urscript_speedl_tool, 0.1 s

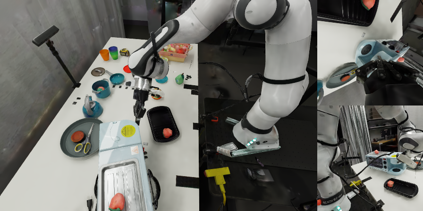R -105 652 420, -14 68 -72, 42 -62 -66, 0. Camera 823, 0 78 63, 100 0 0

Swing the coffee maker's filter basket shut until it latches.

speedl(in_tool([0.000, -0.004, -0.005, 0.01, 0.01, -0.02]), a=5)
rq_move(255)
